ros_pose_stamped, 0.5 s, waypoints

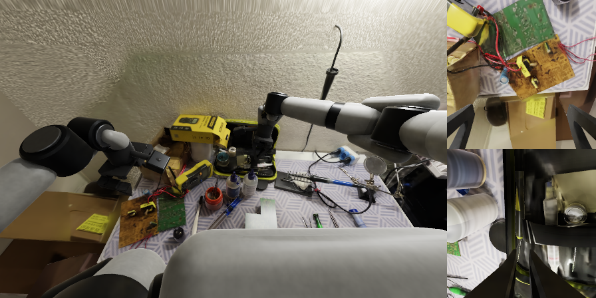R 503 -70 90, -35 16 -92, 92 -14 -37, 12. L 331 299 199, 1 1 -100, -98 19 -1, 90. Base. Camera 63 64 592, 69 0 -72, -1 -100 0
right_pose: {position: {x: 0.5032, y: -0.0696, z: 0.0900}, orientation: {x: -0.749, y: -0.633, z: 0.081, w: 0.179}}
right_gripper: {position: 0.0118}
left_pose: {position: {x: 0.3309, y: 0.2988, z: 0.1993}, orientation: {x: -0.638, y: 0.770, z: 0.000, w: 0.005}}
left_gripper: {position: 0.0895}
base: {forward: 0.0000, left: 0.0000, turn_left: 0.000}

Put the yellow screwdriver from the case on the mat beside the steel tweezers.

right_pose: {position: {x: 0.4980, y: -0.0667, z: 0.0760}, orientation: {x: -0.748, y: -0.636, z: 0.081, w: 0.174}}
right_gripper: {position: 0.0125}
left_pose: {position: {x: 0.3311, y: 0.2988, z: 0.1995}, orientation: {x: -0.637, y: 0.771, z: -0.001, w: 0.006}}
left_gripper: {position: 0.0893}
